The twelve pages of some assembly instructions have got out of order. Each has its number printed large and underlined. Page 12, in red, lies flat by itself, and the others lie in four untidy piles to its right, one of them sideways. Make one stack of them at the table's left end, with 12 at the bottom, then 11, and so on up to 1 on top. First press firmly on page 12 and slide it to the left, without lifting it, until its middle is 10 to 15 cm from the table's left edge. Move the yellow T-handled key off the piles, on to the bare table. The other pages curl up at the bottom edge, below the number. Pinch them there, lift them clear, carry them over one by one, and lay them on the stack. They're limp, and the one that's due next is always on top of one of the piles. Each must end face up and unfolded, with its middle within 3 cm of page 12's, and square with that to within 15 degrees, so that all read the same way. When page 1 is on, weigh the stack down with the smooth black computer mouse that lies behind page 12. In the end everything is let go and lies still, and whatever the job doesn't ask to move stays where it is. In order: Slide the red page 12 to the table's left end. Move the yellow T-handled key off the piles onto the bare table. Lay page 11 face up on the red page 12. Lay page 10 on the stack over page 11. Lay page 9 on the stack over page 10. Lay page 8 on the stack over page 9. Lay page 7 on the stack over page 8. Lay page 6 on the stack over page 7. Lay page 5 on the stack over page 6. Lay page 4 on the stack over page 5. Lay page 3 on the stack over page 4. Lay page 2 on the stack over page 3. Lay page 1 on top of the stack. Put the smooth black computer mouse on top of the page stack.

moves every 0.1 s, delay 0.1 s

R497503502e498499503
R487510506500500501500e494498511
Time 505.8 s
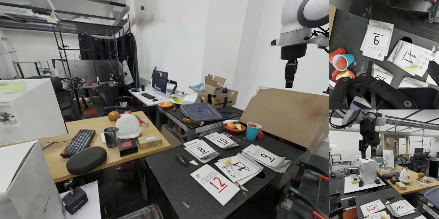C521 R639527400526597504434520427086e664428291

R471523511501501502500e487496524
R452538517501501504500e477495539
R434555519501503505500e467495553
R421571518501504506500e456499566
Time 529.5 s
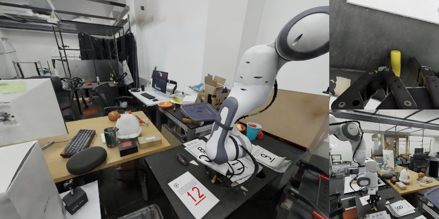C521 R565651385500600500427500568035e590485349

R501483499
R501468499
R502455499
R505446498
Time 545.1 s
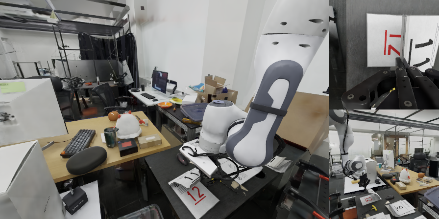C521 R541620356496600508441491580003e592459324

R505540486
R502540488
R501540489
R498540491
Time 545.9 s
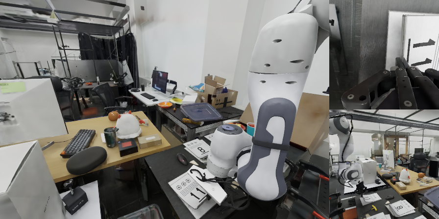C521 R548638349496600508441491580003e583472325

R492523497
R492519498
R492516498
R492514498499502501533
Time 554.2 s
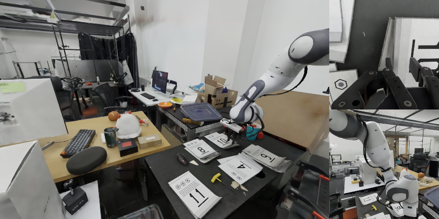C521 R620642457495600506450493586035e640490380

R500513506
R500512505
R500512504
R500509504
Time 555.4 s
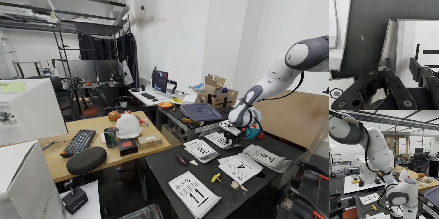C521 R619648456495600505450493586035e639496381

R503504505503501499465
R503504505502501499465
R502504503502501499468
R501503503501501500478
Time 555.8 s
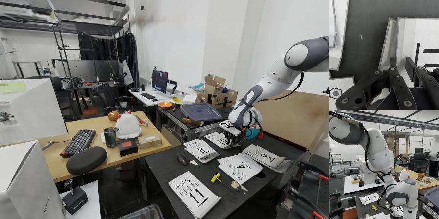C521 R620648457496600506450492587017e639496381

R500501502501501500488
hold
hold
hold
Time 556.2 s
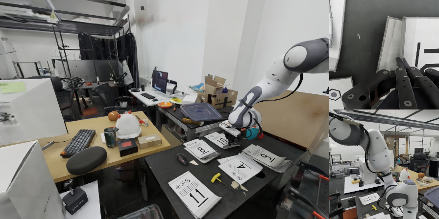C521 R620649458496600508451491587003e638497381

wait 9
R500498499
R499479501
R498460503
R497440504
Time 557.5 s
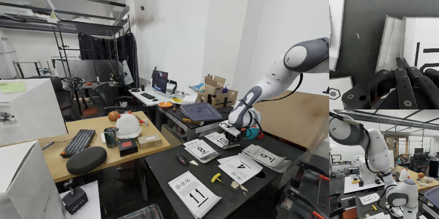C521 R619648459496600508451491587003e638495380

R496426501
R495420498497500500498
R494418496496500500498
R493420496496500500498
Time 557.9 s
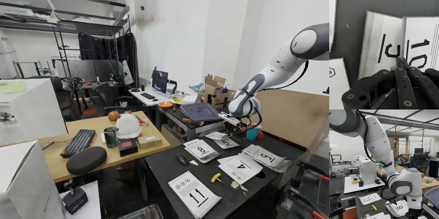C521 R618629465496599511451489587003e639484378

R492422497496500500498
R490425496497499500498
R488426496497499500498
R476438481497498500498
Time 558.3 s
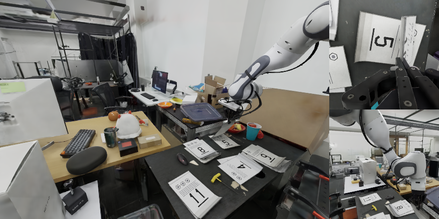C521 R615606469496599510451489587003e639470372

R465448468497498500498
R460468456497497500498
R460482451497497500498
R465491450497498500498
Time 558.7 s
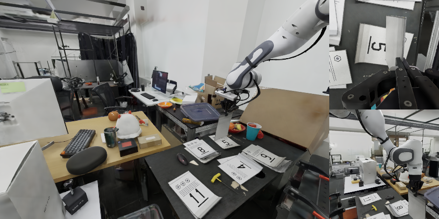C521 R605592464496599509450490586003e636461365

R469496453
R470496456499498500498
R470496458
R470495458
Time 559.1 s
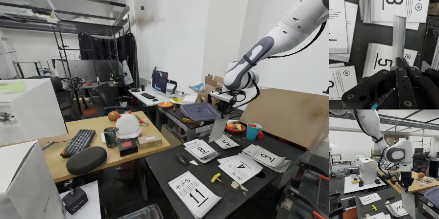C521 R594592452495600507449492586003e632456360

R469495458501497500498
R469495459501497500498
R469495459501497500498
R469494459
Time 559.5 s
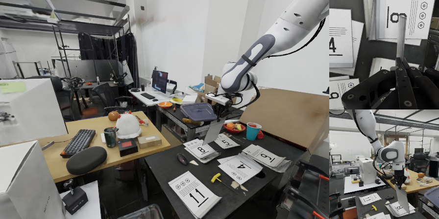C521 R583592441495600507448492585003e628453356

R470494460
R470494460501497499498
R470495460501497499498
R470495461501497500498
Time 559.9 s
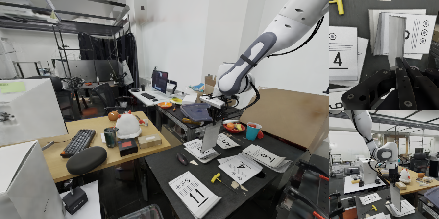C521 R573592431495600507447492584003e624451352

R470495461
R470495462501497500498
R470495462
R469495462
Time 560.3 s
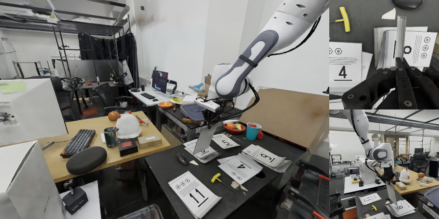C521 R563593420495600507445492583003e620450348

R469495462501497500498
R469495462501497500498
R469496463
R469496463
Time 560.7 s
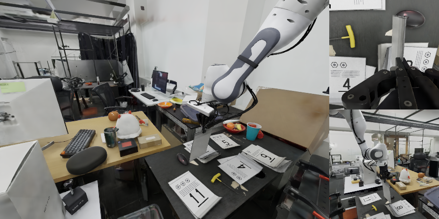C521 R552593409495600507444492583003e616450344

R469496463500497500498
R469498464
R469500464
R469501465
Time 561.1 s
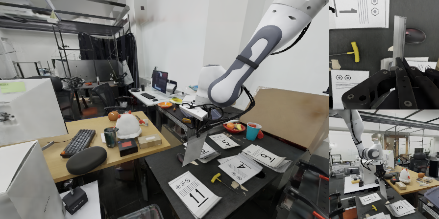C521 R542593399495600507443492582003e612450340

R468504465
R467506465
R466508467
R471514466
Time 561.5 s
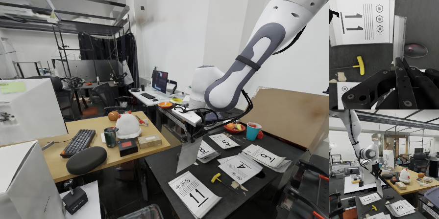C521 R533593387495600506443492582003e608450337

R477519465
R485517474
R498521476
R510524478
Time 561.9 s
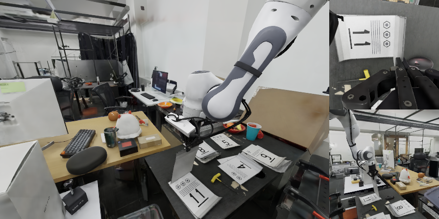C521 R526598376495600506443493582003e603452334

R519528476
R523531472
R523533471
R522535470
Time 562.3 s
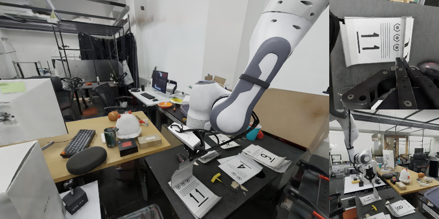C521 R531606369495600506443492582003e600454333

R520534472
R519534473
R519535474
R518535474
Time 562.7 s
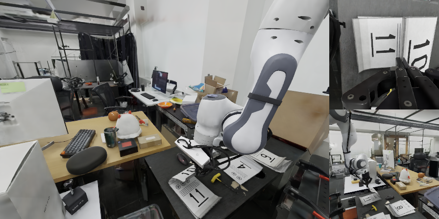C521 R537616361496600506443492582003e596458331

R517538476
R515540477
R512541481
R510540484
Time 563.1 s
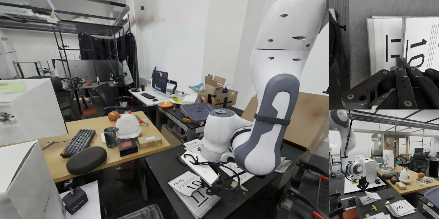C521 R542627354496600506443492582003e590464329

R507536488
R503533491
R499528494
R497524496
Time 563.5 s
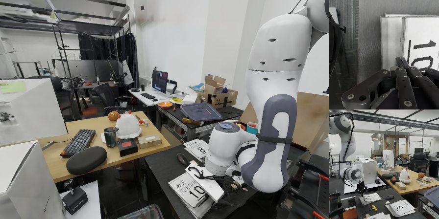C521 R546637350496600506442492581003e585472329

R496519497
R496515498
R496511498
R496508498
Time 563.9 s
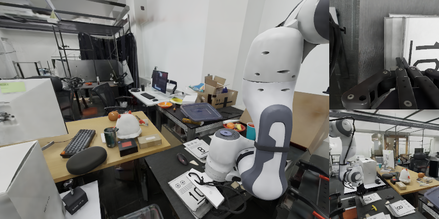C521 R546642349496600506442492581003e582477329

R496506498501499501533
R496504498501499501533
R496503498501499500530
R496503498500500500521
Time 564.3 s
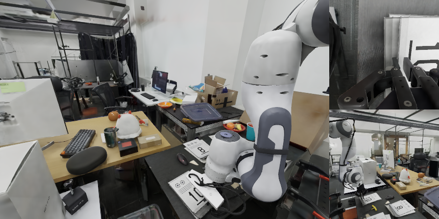C521 R546643349495600507442492581019e581478328

R497503498500500500511
R498503498
R499503498
R499502498
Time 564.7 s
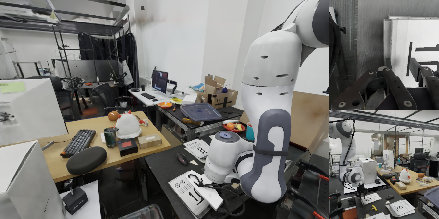C521 R546644349495600507442491581035e581478328

hold
hold
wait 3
R500477500
R500454500
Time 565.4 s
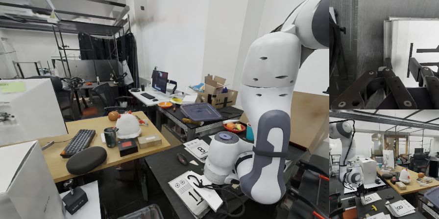C521 R545644349495600507442491581035e581478327

R501455499
R506463498
R510476496
R512487495
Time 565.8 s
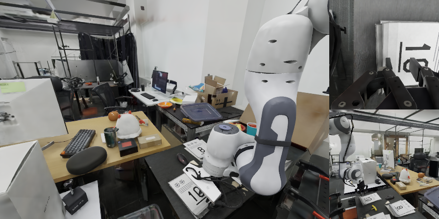C521 R543636350494599508443490581035e584472327

R511492496
R509493497
R506493498
R503493499
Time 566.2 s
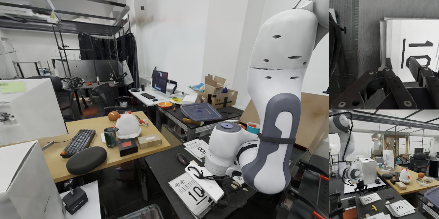C521 R545635349495600507443491581035e585470326

R501495500
R500498500
hold
hold
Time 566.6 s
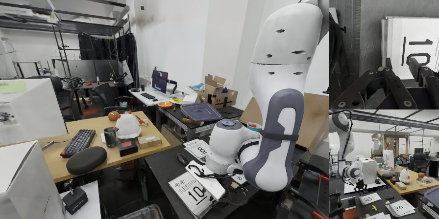C521 R545633349495600507442491581035e586468326

R500502500
R499502500
R499502500
R499502500
R499502500
R499502500
R499502500
R501502503e500502504
R505502512e503502509
R512502525e506501517
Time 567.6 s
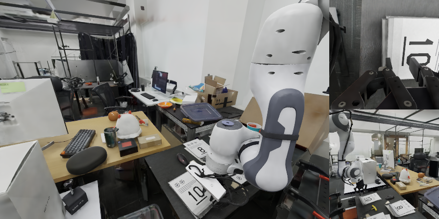C521 R546633349496600507442492581035e586468327

R520502539500500499500e511501527
R530501552e517501536
R540501563499500498500e524500543
R551500570e531499549
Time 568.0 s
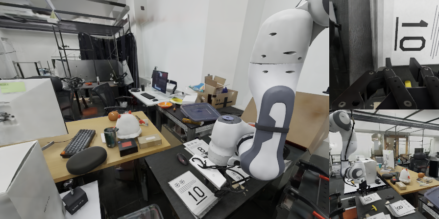C521 R552633361497600508442492581035e590468334

R561500574498500498500e538498552
R571498575e545497552
R580497573498501498500e552496550
R588496569e559495547
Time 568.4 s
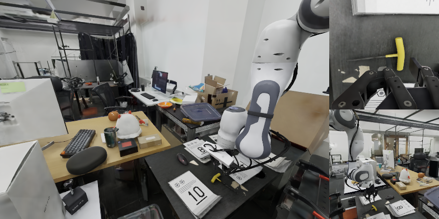C521 R573634385499600507443494582035e601468350

R596495563497500498500e565494543
R602494556497500499500e570493538
R606493548497500499500e573493531
R608493539e574493524
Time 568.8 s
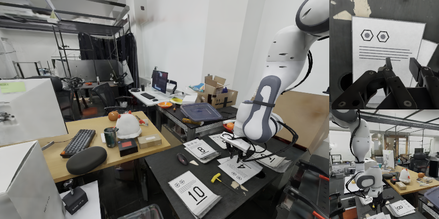C521 R605634405501600504444497583035e620468364

R607493529497499500500e573493517
R603493518497499501500e571493510
R597493510e567493504
R589493504e561494499
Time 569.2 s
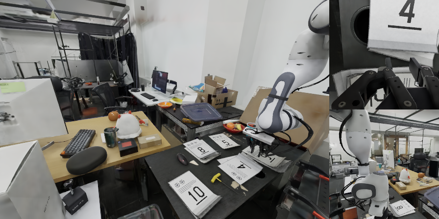C521 R640633414502600502444500583035e643467370

R580493498499500502500e554494495
R568494494e546494493
R555494492e537494492
R540494493e527494492
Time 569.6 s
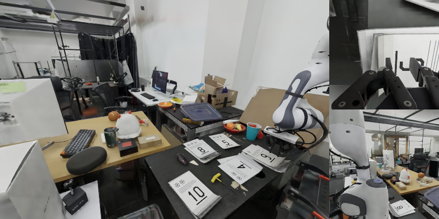C521 R667632414501600501445500583035e661466370

R524494494e516494493
R509494497e507494495
R500494499
R497494499
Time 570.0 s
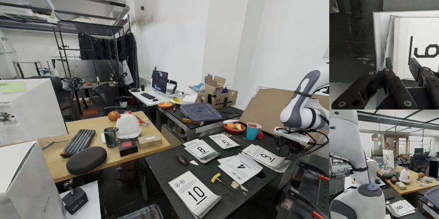C521 R676632412500600501445499583035e667466369

R498495499
R500495499
R500495498
R500496498
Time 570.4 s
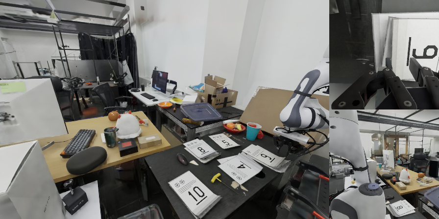C521 R675632412500600501445499583035e667466369

R500498499
R501499499
hold
hold
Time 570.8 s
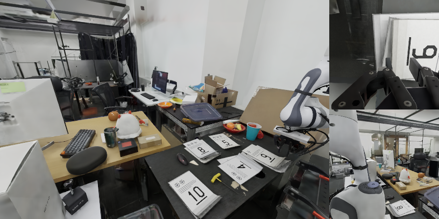C521 R675631412500600501444499583035e667465368

hold
hold
hold
R503512504499501500500
R504524508
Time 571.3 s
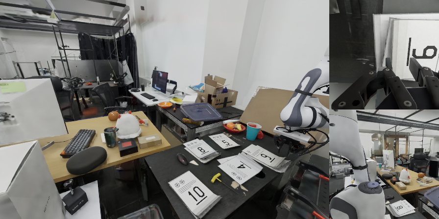C521 R675631412500600501444499583035e667465368

R503524509
R503531509
R502534508
R502531508
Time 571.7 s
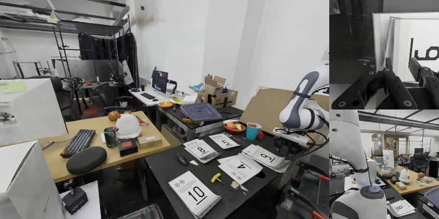C521 R675635412500600499444500583035e668468370

R502528508
R502525509
R502523509
R502522508
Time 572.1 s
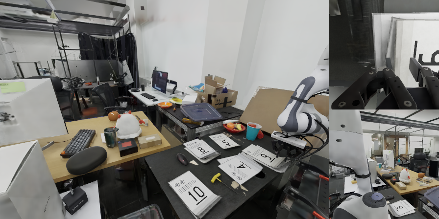C521 R676640412499600498444501583035e668473373

R502518508
R502518507
R502518506
R501516506
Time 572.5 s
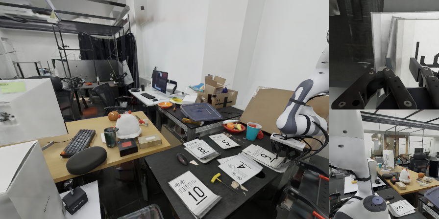C521 R676643412499600498444501583035e669476374

R501516506
R501515506
R501515506
R501514506
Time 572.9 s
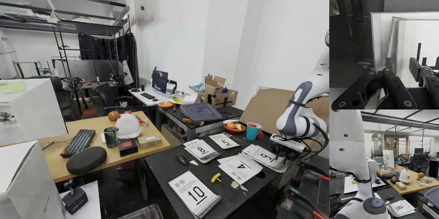C521 R676645412499600498444501583035e669478375

R501513506
R501512506
R501511506
R501510506
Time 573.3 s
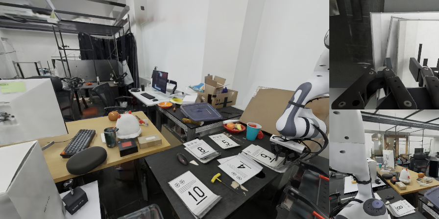C521 R676646412499600498444501583035e669479375

R501510506502501499465
R501509504502501499465
R501507503501500499468
R500504502501500500478
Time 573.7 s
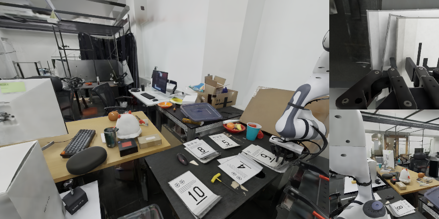C521 R676648413500600499445500583017e669480376

R500501501500500500488
hold
hold
hold
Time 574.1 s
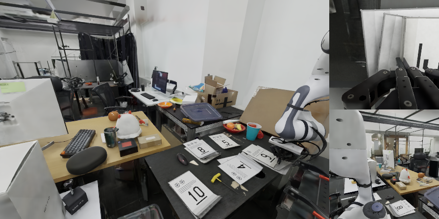C521 R676649414500600500445500583003e669482376

hold
hold
hold
hold
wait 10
